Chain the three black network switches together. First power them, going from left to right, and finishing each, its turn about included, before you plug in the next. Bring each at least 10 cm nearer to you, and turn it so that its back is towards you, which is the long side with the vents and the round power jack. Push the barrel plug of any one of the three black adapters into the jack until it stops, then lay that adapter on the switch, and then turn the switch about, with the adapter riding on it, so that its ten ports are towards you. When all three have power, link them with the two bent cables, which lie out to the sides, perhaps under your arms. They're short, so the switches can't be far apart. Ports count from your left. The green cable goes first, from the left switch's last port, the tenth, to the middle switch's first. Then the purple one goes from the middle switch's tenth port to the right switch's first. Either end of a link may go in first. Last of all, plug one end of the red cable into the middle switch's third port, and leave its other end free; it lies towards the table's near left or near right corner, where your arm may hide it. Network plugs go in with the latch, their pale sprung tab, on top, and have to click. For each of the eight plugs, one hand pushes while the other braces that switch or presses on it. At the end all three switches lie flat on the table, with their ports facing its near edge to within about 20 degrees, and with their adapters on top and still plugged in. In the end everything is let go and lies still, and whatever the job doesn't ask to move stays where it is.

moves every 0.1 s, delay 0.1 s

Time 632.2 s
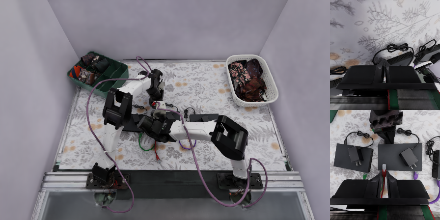C559 R486729365490566574599513502011 L489739390532594492594467489000

R519537484492499487490 L501498503
R518534484492499488490 L501499503
R516526487493499490490 L501498503
R512515490495499494490 L501499503
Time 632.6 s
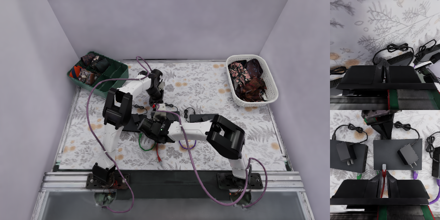C559 R489734364494568573600508501011 L489739390532594492594467489000

R511514490495499494490 L501499503
R510514490495498494490 L501499503
R510513491495498495490 L501499503
R510513491495498494490 L501499503
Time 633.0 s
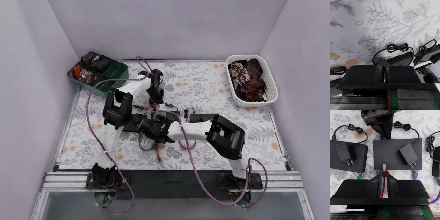C559 R489734364494568573600508501011 L489739391532594493594467489000

R510513491495498494490 L501499503
R510513491495498495490 L501499503
R510513491495498494490 L501499503
R510513491495498494490 L501499502
R510513491495498494490 L501499502
R510513491495498494490 L501499502
R510513491495498494490 L501499502
R510513491495498494490 L501499502
R510513491495498494490 L501499502
R510513491495498494490 L501499502
R510513491495498494490 L501499502
R510513491495498494490
R510513491495498494490
R510513491495498494490
R510513491495498494490
R510513491495498494490
R505505495497499497490
R500497500500500500490
R502497493499500498490
R504496486497499497490
